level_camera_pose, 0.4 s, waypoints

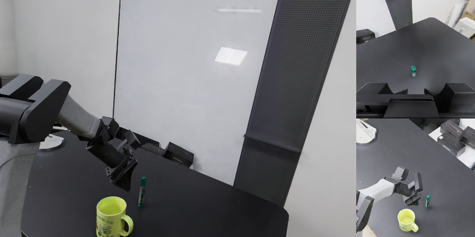R -121 453 659, 66 69 29, 41 0 -91, 47. Camera 559, 4 28 96, 99 -14 0
R470613415566569529541500409047

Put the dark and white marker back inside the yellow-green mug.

R472608418574558534541501409046
